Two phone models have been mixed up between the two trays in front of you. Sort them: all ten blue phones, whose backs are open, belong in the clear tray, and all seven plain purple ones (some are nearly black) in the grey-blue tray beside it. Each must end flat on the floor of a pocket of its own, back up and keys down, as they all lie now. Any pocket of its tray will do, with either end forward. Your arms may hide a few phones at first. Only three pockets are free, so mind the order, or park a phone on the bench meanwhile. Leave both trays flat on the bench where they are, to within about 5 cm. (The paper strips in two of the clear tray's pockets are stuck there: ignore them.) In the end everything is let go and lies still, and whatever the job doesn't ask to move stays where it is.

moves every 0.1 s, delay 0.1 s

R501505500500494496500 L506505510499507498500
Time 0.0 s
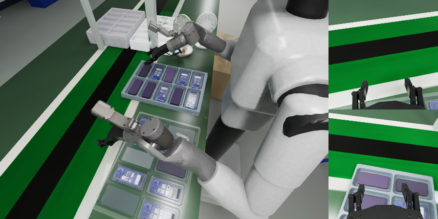C554 R474625425418557509509497600073e602615423 L444624316422554532537498593073e557618258

R502511499499487493500 L511511519498513495500
R502512505501485492484 L513514522496516494484
R503512506502486491484 L513513523496516495484e477484474
R504512504502485491490e494466549 L514513523496515495489e475481474
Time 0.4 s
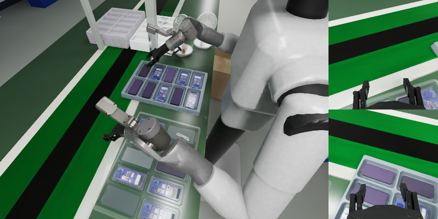C554 R475630424425566493489498599059e601607435 L450629325435561545555497583059e552615253

R505513503502485491500e493461548 L513513523495515496500
R506514506504485491500 L513513524495516496500
R507514504503485492500 L513513524495516496500
R508513505504485492500 L512513523495515497500
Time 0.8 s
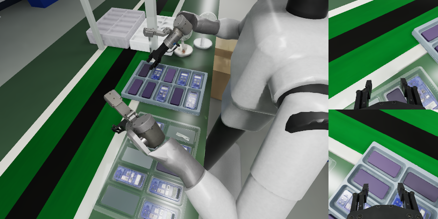C554 R478635423437574478466499594058e598594451 L455634335450568554572498569057e542608246

R509514505505485491500 L513513523495514497500e469481492
R509513504505485492500 L513512523494514497500e468480495
R509513504505485493500e485472517 L512512522494514498500
R512514505505485493500e486476513 L513512524495514498500
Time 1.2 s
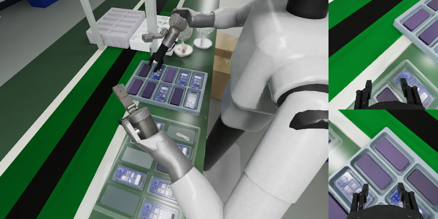C554 R482641423452582470446499584058e593584459 L461639345465574558585499553057e531602245

R513514506506485493500 L513512524495514498500
R515514504506485493500 L513511525495514498500e470486511
R516514503506485493500 L513511525494514498500e470485513
R519514504506485494500 L513511524494513499500
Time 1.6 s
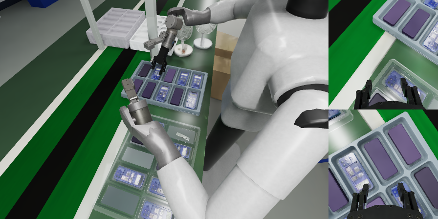C554 R489648424468589468428499570058e588577462 L467645354479579558594499535057e521598249

R522515504507485494500 L513510525495513499500
R526515505507485494500 L514511525495512499500
R527515503506486495500 L512510525495512500500
R529514504506488496500 L514511525495512499500e477487522
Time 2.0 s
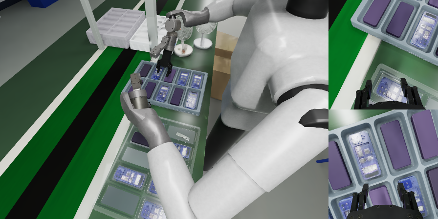C554 R499654426481594471415500553058e588574463 L473649364490583555598500518057e511594257

R531513502506488496500 L513510525495512500500e477486523
R532512502505490497500 L513510524495511500500
R533511502504491497500 L514510525496511500500
R534510503503493498500 L514510525496511500500
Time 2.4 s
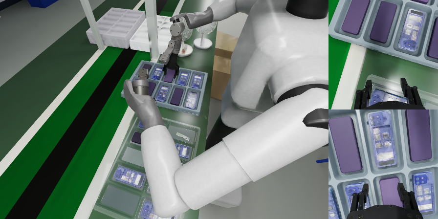C554 R510658427489596476408500540058e591570464 L479653374499586550600499503057e504591267

R534509502503494498500 L514510525496510501500
R535509502503495498500 L513509526496509501500
R534508502502495498500 L514509526496509501500e489490531
R535505502502496498500 L514509526497509501500e490489531
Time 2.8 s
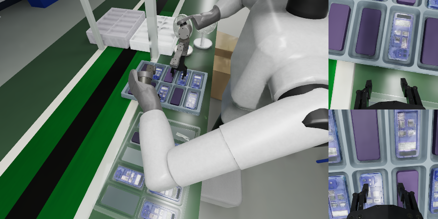C554 R523661428492597479406500533058e598563466 L485657384505589545599500489057e500588279

R535503502502497499500 L513509525497509501500
R536501502 L514509524497508501500
R537501503500498498500 L513508525497507501500
R524501502 L509505515498504500500
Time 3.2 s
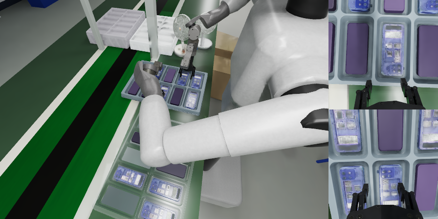C554 R536662430493598480405500530058e603554466 L490661394509591541598500478057e498586290

R520501501 L507503514499503501500
R520501500 L507503515498503501500
R524502501 L510502517499504500500
R515501500 L504501509
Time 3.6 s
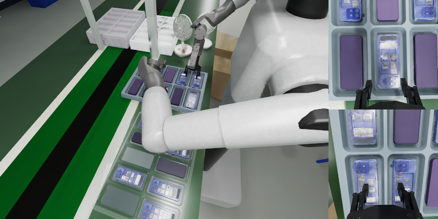C554 R543662430494598480405500530058e605547466 L494662400511592539596500474057e499585298

R512502500 L503503506
R511502500 L504503508499501501500
R512502500501499499500 L506503509e500495512
R510502500 L504502507e499494509
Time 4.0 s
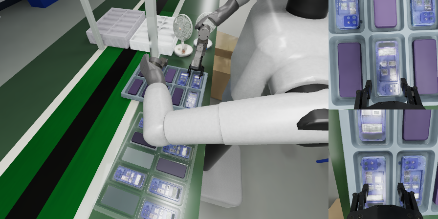C554 R547663431494598481404500529058e606543465 L496663403511592538596500473057e499584302

R509502500 L501502506
R509502500 L503502506500501500500
R509502500 L504502506
R508502499 L503501505
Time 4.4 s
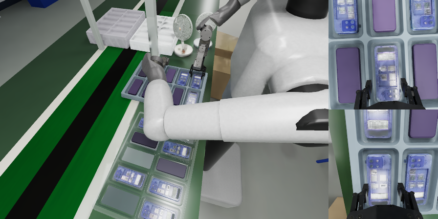C554 R550664431494598481404500529058e606542465 L496663405511592538596500472057e499583304

R505501499 L502501503
R502500499
hold
hold
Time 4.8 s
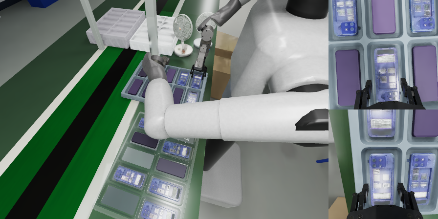C554 R551664431495598481404500529058e606541465 L497663406511592538596500472057e500584305

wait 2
R501502499499501500500 L504502505502501499500
R501505498499502500500 L506503510505501498500
R501508500 L505507507503500499500
R501509501 L501509502
R500512502 L500510500
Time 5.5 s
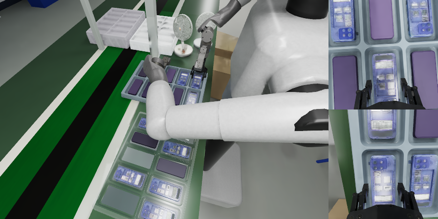C554 R551666430494598480405501530058e606543465 L499666409512590541596500471057e501586306

R500514501 L499512499
R500513500 L499512500
R500511501 L500512500
R500509501 L500509500
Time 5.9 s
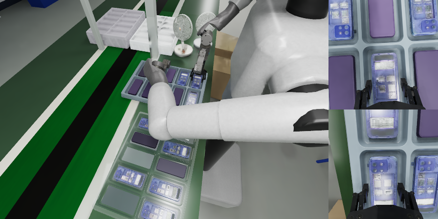C554 R551671430495598480405501530058e605547466 L498670409512590541596500471057e502587306

R500508501 L500507499
R500505501501500500460 L500503500500500500460
R501502501501500500460 L500501500500500500460
R501499501500501500460 L500501500500500500460
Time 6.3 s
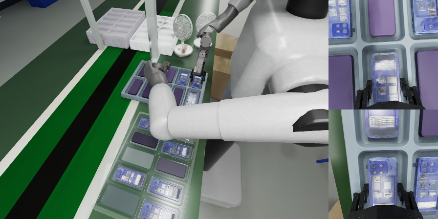C554 R551672430494598481405501530055e605548466 L498672409512590541596500471055e503588307

R500499501500500500460 L500501500500500500460
R500500501500500500460 L500501500500500500460
R500489500 L500489500
R499477500 L500478500
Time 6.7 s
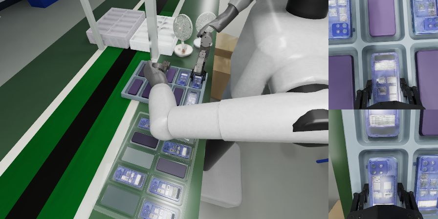C554 R552671430495598480405501531055e606546466 L499671408512590541596500471055e502587306

R497477497501501501490 L498475497501498500490
R495484495501503501490 L496481494501497500490
R493490485500507500490 L494489483500493500490
R489493478500511501490 L492492476500489500490
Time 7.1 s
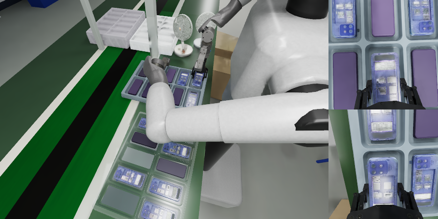C554 R551664428495598482407502537055e606543465 L497664405510590542597501476055e501587300

R487496471499512501490 L492497470500487500490
R488498470499512500490 L493498470501487499490
R487498470499512501490 L493499470501487499490
R487498470499512501490 L492499470501486499490
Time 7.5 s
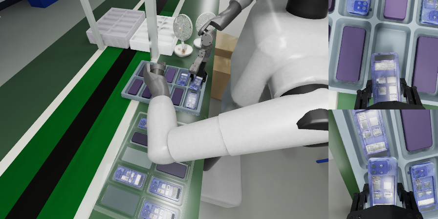C554 R547663417491598482416502554055e605549466 L493663393501590543600501495055e503593288

R488499470500512500490 L493499470501486499490e510512470
R487499470499512501490 L493499470500487499490e510509471
R487498469499512501490 L490499469499487501490
R490499471499512500490 L492498470500487500490
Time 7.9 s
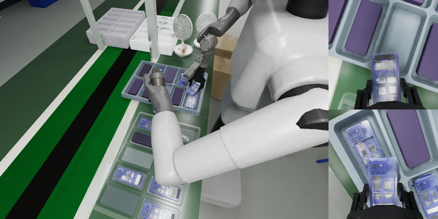C554 R543663406488598485428502569055e602561465 L489663381493590542599501515055e508598276

R489498468499512500490 L494499470501487499490e516510473
R489499470499513500490 L492499469501487499490e514506474
R489499468498513501490 L490499469500487500490
R490500470499513500490 L491499469500486500490
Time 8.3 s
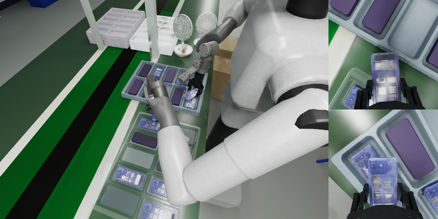C554 R539663395485598487442502581055e599577461 L486663369485590540594500533055e515603267

R491499469499512500490e489539481 L492499469500487500490
R490500469498513500490e483531484 L492499469500487500490
R488500472500512501490 L491499469500487500490
R487499471500512501490 L491499469500487500490e510495477
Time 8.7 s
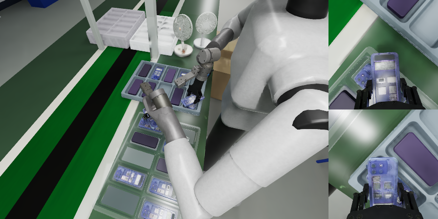C554 R536663383484598489458503591055e594591454 L482663356478590537586500550055e522605259

R489499470499513500490e470519486 L491499469500486500490e506490476
R489500471499513500490e439493503 L489499468500487501490
R487499474500512501490 L490499469500487501490
R484498477501511502490 L490499468500487500490
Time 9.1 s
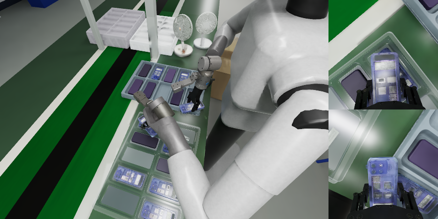C554 R533663370483598490479507597055e576594449 L478663344471590532575501566055e525603250

R484498476502511502490 L491498470501487500490e503486478
R484499476502511502490e426474478 L490498469500486500490e501483478
R483498476502510502490 L489498467499487501490
R484499475501511502490 L490498469500487501490
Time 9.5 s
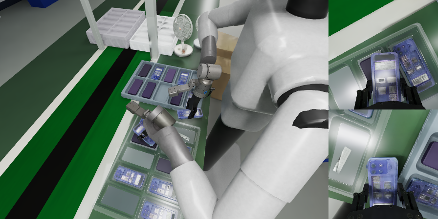C554 R529663360482598494497506600055e549585443 L475663332466590526561500579055e529599243

R485499473500512502490 L491499468500487500490
R487499473500512501490e462487464 L491499469500487500490
R491499484501506501490e474486476 L493499481499492501490
R489500487501505502490 L495499484500493501490
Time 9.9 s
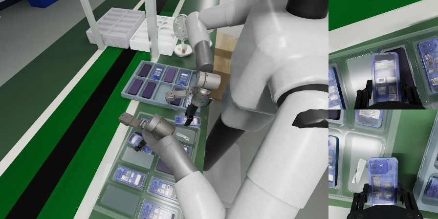C554 R526662350480598496511506599055e536582431 L471663320462590520547501588055e532596238

R491502486500508501490 L495499484501492500490
R493501482499508500490 L494500480500492500490
R496500489500504500490e489495485 L496500489500496500490
R495501492501503501490e491495487 L497501490499497500490
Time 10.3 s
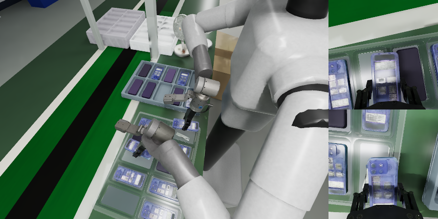C554 R524663345480598498521507598055e531582424 L470663315460590517539500592055e534595235

R494502493501504501490 L497502490500496500490
R495503492500504500490 L496503490500496500490
R496503493500503500490 L497502491500496500490
R497502493500503501490 L497501492500496500490
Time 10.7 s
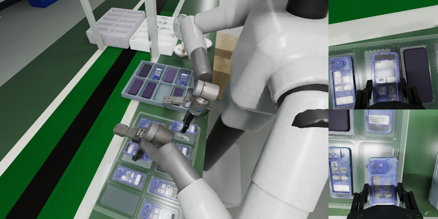C554 R522664342480598499526506596055e529582420 L469665312459590515534500594055e535594234

R497502493500503500490 L497502492499497500490
R497502493500503500490 L497502492500497501490
R497501495 L497501494
R499500497 L498500496
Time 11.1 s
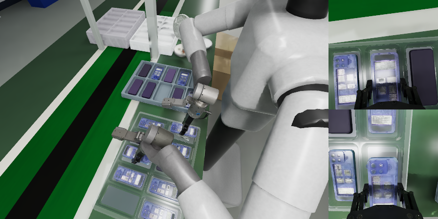C554 R521665340479598500529507595055e529582418 L468666309459590513530500595055e535594234

L498499499
L499499499
L499499499
L499498499
L499498500
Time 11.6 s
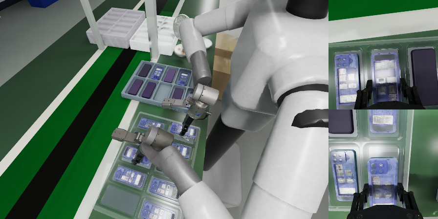C554 R521665339479598500529507595055e529582417 L468666308458590513530500595055e536594233

hold
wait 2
R495504501502501500490 L498503502
R491508502503502499490 L497506504
R493510502504502499490 L498510503
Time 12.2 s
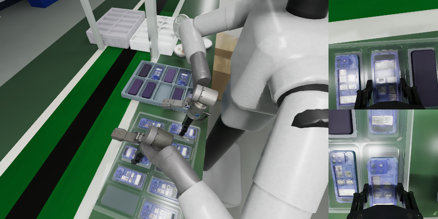C554 R520666340480598502531504595055e528583415 L467666309458590513530500595055e535594234

R497511501504501499490 L500512501
R499512500 L501512500
R499512501 L502512500
R500511501 L501511500
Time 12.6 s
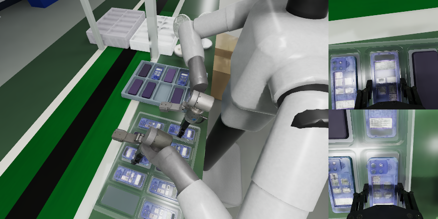C554 R519671340481598506532501595055e528583412 L467670310458590513530500595055e535596235

R500510500 L501511499
R500508500e507511500 L501509499
R501506500e507511501 L502507499
R502503500500501499514 L501504500499500499514
